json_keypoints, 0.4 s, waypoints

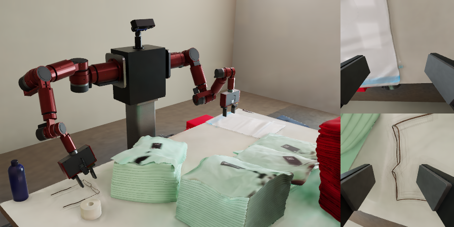R 395 -605 56, 21 27 -94, 2 -96 -27, 59. L 376 444 127, -1 1 -100, 2 -100 -1, 78. Camera 1621 -1190 858, -70 63 -34, 67 75 0
{"right": {"points": [370.0, -636.5, 168.9, 394.3, -566.6, 66.5, 395.5, -642.8, 45.4]}, "left": {"points": [377.4, 442.9, 247.4, 376.9, 395.3, 126.9, 375.3, 492.8, 127.9]}}

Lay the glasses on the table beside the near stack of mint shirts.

{"right": {"points": [374.3, -629.5, 148.6, 398.2, -568.3, 43.6, 399.1, -627.0, 27.3]}}
